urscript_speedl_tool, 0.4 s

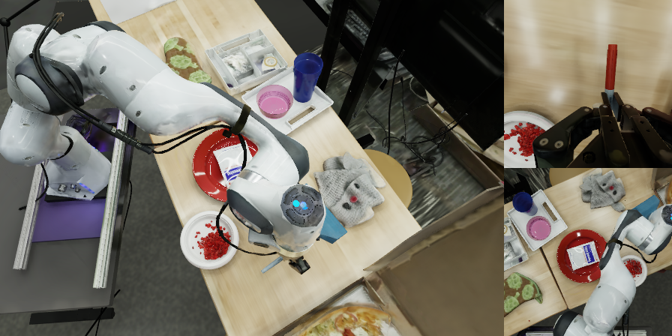R 76 838 186, 0 100 0, 57 0 -82, 11. Camera 915, -1 89 45, 100 1 0

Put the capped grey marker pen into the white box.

speedl(in_tool([0.061, -0.128, -0.008, 0.01, 0.00, -0.27]), a=5)
rq_move(254)
